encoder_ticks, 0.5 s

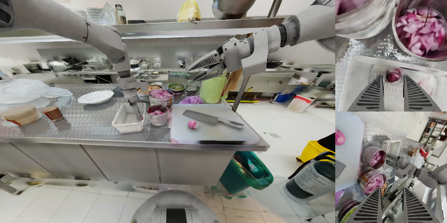R joints 11 -73 -24 -108 11 53 60, 473 -81 1120, 36 82 -45, -28 56 78, 51. L joints -89 30 145 -89 -69 45 -59, 536 218 866, 3 -7 -100, -95 -33 0, 50. Base. Camera 46 25 1209, 84 2 -54, 1 -100 -2
2168,1219,1773,821,2169,2654,2728,51,1036,2387,3694,1037,1260,2559,1372,50,0,0,2048

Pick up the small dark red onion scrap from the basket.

2168,1219,1773,821,2169,2654,2729,52,1038,2388,3694,1034,1257,2561,1379,50,0,0,2048
